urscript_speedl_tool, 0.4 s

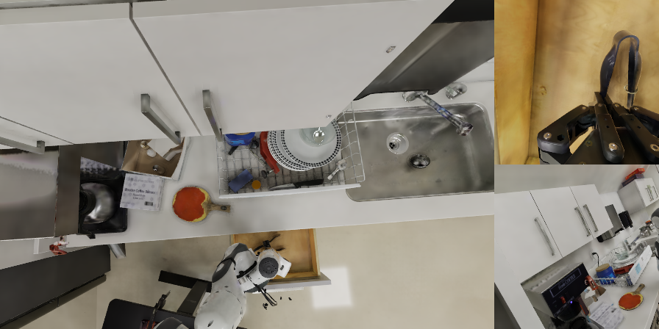R 114 1299 -206, 10 100 -1, -27 4 96, 6. Camera 1167, 1 99 16, 100 -1 0

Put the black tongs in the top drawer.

speedl(in_tool([-0.001, -0.001, -0.005, 0.01, 0.00, 0.00]), a=5)
rq_move(156)
